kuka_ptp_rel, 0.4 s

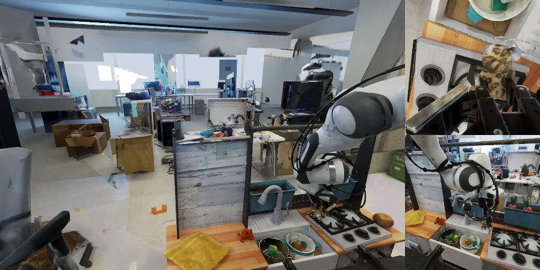R joints 7 58 -23 -98 21 154 41, 632 -202 112, 3 -17 -99, 91 41 -4, 25. Camera -41 463 711, 95 -13 -28, -14 -99 0

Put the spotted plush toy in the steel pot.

PTP_REL {A1 2.92, A2 -2.21, A3 1.27, A4 -3.69, A5 0.04, A6 0.49, A7 0.15}
GRIP(0.0)
